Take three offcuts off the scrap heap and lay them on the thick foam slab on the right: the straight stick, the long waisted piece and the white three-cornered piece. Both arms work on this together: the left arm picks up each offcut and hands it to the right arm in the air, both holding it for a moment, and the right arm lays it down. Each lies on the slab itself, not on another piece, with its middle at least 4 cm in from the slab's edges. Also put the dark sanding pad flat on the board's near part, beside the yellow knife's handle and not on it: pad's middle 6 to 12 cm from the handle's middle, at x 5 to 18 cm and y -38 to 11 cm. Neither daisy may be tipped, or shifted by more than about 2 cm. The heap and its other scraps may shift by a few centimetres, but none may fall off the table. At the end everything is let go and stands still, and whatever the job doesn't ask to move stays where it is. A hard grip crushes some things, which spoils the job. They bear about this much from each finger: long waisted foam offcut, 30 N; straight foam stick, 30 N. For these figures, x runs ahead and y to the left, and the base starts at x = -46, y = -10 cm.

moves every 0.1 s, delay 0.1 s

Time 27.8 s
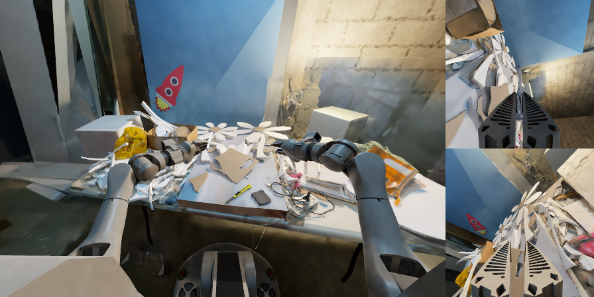C530 R565598427472537589562577487037e572594282 L484597433558513581524403498015e425590283 E500530

R434494489504494524500 L541493500499497479500
R433494489504494524500 L528495500499498486500
R432496488503494524500 L513497500500499493500
R434496489503494524500 L505499500
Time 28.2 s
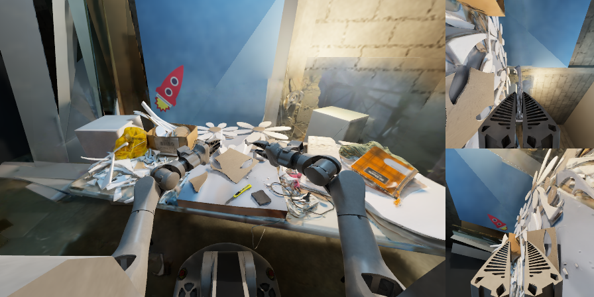C530 R539595423455519587534594497037e560596275 L499593433556499583499400499015e438594280 E500530

R437496490503494523500
R442497490503495522500
R459497493502497516500
R473500495501498510500
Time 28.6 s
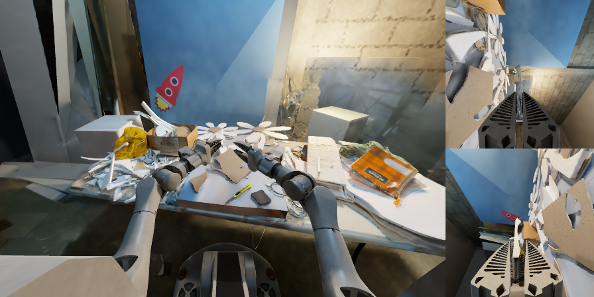C530 R515593420446500584504600503037e550597270 L500593433556498583497400499015e439594280 E500530

R487500498500499505500
R494501499
hold
hold
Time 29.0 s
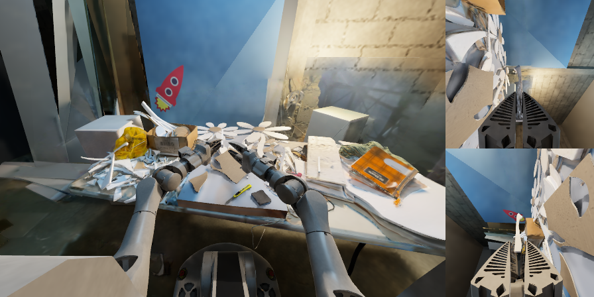C530 R510593419445496584498600504037e547596269 L500593433556498583497400499015e439594280 E500530

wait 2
R489500503501499500500
R479499508502499499500
R478496510503500499495
R480493510503500500495
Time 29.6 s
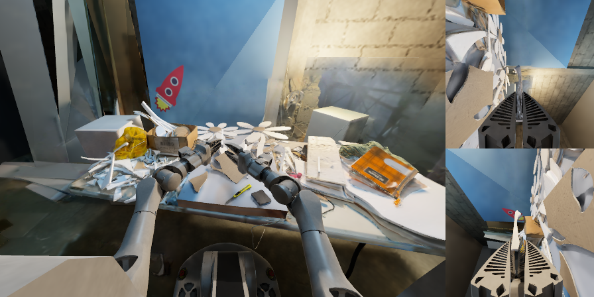C530 R505594420444496583498600504037e546596270 L500593433556498583497400499015e439594280 E500530

R487494507502500500495e503500504
R492496505e507501502
R500497504501500500495
R501497503500500500495
